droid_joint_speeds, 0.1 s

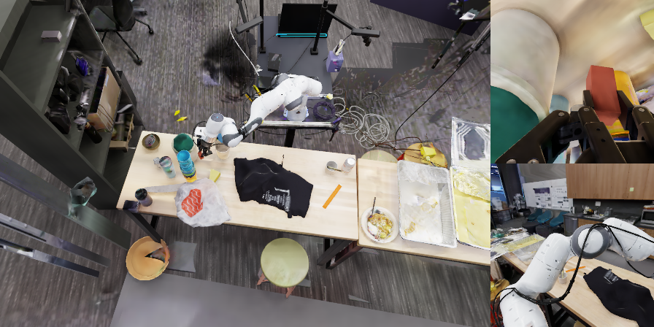R joints -18 41 -46 -92 39 144 -25, 433 -651 170, 16 -36 -92, 80 59 -9, 28. Camera 1412 -373 1897, -47 0 -88, 0 100 0

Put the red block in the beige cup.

[-0.03, -0.28, 0.02, -0.19, -0.21, -0.30, -0.62, 1.00]
